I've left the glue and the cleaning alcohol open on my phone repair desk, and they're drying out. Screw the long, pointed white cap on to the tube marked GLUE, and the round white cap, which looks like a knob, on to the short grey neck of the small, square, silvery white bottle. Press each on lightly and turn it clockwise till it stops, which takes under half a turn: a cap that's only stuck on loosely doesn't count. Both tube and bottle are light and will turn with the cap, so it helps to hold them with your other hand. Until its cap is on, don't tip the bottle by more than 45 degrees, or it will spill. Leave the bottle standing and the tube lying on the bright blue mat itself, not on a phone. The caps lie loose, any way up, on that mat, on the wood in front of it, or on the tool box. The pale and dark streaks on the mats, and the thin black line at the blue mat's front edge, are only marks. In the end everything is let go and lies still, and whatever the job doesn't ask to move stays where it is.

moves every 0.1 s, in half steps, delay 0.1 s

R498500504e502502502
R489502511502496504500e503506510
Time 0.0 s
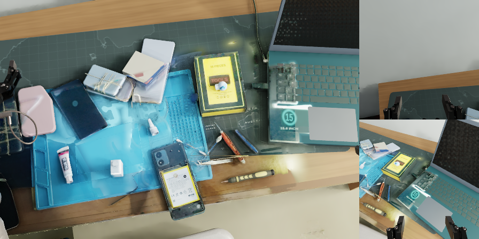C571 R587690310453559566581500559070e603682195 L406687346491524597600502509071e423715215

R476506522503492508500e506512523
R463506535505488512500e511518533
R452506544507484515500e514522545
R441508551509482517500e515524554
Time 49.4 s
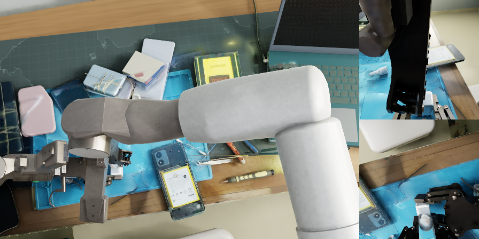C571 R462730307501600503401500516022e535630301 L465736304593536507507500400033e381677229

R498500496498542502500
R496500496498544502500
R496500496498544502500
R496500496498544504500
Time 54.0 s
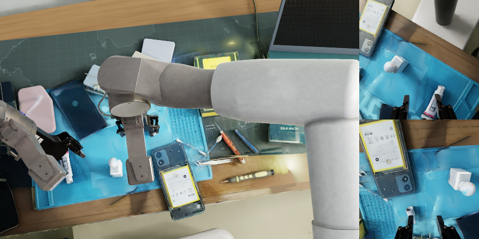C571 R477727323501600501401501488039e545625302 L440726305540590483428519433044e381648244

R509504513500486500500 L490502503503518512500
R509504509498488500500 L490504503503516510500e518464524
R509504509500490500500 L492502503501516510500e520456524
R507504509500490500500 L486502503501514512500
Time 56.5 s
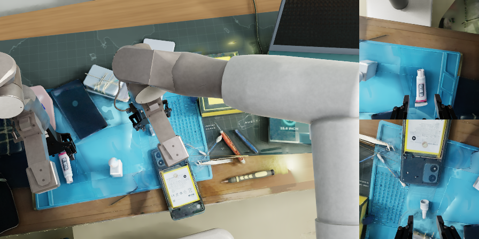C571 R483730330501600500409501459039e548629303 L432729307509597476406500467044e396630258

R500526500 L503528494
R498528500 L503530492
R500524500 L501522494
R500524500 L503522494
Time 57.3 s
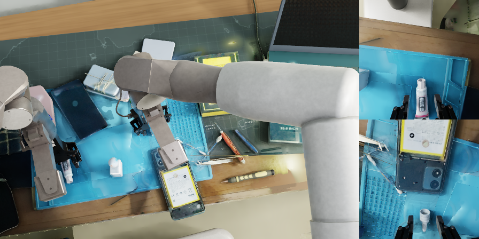C571 R482739330501600500409501459039e546635304 L433738305509597475406500467044e395634259

R500514500e502520502 L500512498
R500508500 L500508498
R502504502500500500461 L500506500502500498460
R500504502500500500461 L500506500500500498460
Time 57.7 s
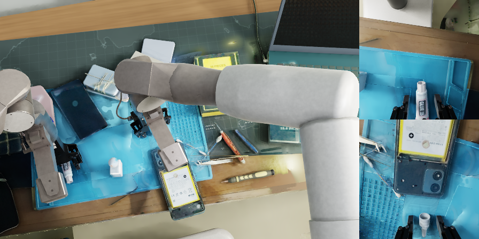C571 R482741329502600500409501458025e547637304 L433740304509597476406501467030e395635259

R500502502500500500475 L500502500500500500471
R500502502500500500484 L502500502500500500486
R500494502500500500484 L502490502500500500486
R500486502500500500484 L502482502500500500486
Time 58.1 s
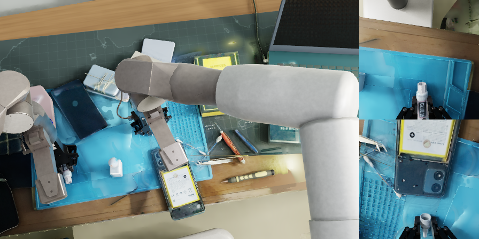C571 R482741329501600499409501458018e547637304 L433741304509596475406501467015e395635259

R500478502 L505474506
R500474504 L511472509
R500478502 L511476509
R500478502 L513478509
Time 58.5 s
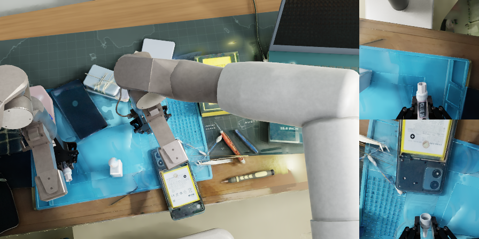C571 R482738329501600499409501458018e547635304 L434737305509596475406500466015e396633259

R500476502 L517478512
R500478504 L517480512
R500478504 L515480513
R500478502 L517480513
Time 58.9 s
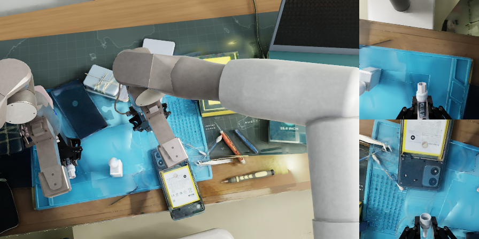C571 R482733329502600499409501458018e548633304 L437733306509596475406500467015e397631260

R500484502 L511486511
R500492502 L505492506
L502496504
L502496504
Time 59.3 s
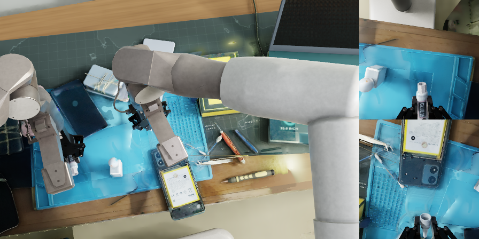C571 R482731330501600499409501458018e548632304 L438731307509596475406500467015e398631261

L502496504
L502496504
L502498502
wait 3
R498494500510506505490 L504496502500492498490
R496488500519510510490 L508492505500482496490
R492482497523512516490 L509490507500476496490
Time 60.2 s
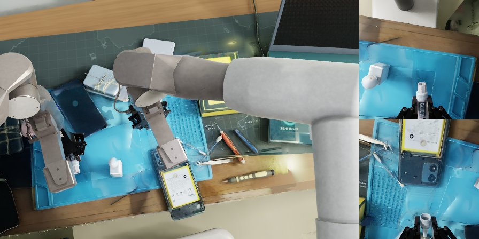C571 R482730330498600507407501462018e551630304 L440730308512596476408502461015e398630260

R490480497527514518490 L509490507501472494490
R492478495526516520490 L510490505499470494490
R493478493526514520490 L509488507497470494490
R492478495526514522490 L509488507497472494490
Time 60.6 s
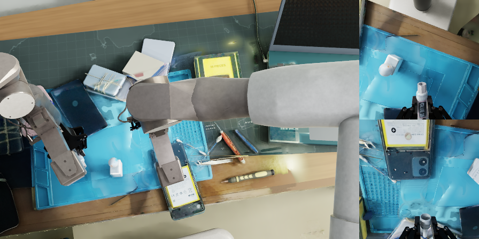C571 R480726330488596525404495472018e559627303 L442728309520596479417505444015e396629258

R493480493524514522490 L509490507497470494490
R495482494524512522490 L511490507497470492490
R495482494524512524490e528516500 L511488507497472492490
R495484492522512524490e524522502 L511488507495472492490
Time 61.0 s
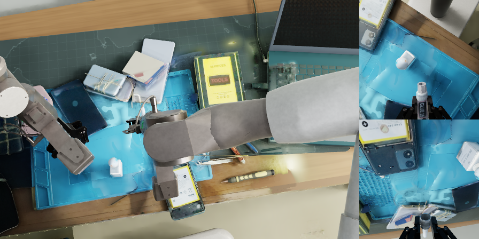C571 R478721330476586545403483480018e565626302 L445726311530594482431508428015e394629256

R495486490522512524490 L513488507495472492490
R493486491522512526490 L511488507493472491490
R497488490520512526490 L511488507493472491490
R495488490520510526490 L511488507493472491490
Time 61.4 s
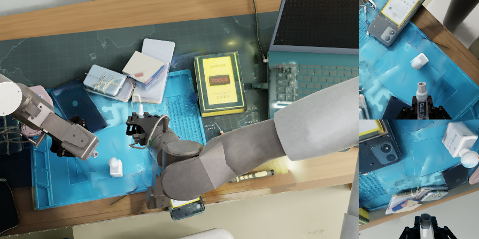C571 R476715330465568564407465486018e567631302 L448723313540590485451507413015e391629254

R495490490520508526490 L512488505491472491490
R493490489520506526490 L511488507491472491490
R493490489520506526490 L513490507491472491490
R491490489520506528490e485552509 L513490507489472491490
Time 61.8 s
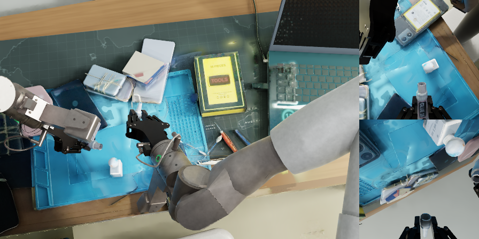C571 R475711330458550576414451485018e566635303 L450720315547587488468504405015e390630253

R491492489520506528490e483558509 L512490505489474489490
R497496490518506528490 L511490507489474489490
R493494489520504528490 L511492507489474489490
R499498492516506529490e544630478 L514490505487474489490
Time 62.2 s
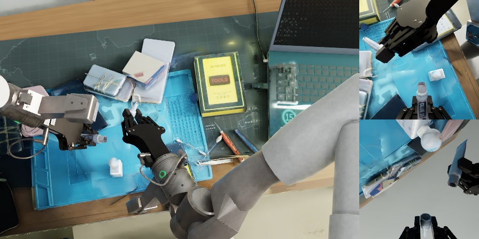C571 R472706329452526584426437477018e564647304 L453717316556582491488498401015e388631251

R501500494516504529490e543624468 L512490505487474489490
R500498496516504529490 L511490507487476489490
R498498496516504529490 L512490505485476489490
R493498493516502529490e527610440 L511492507485476489490
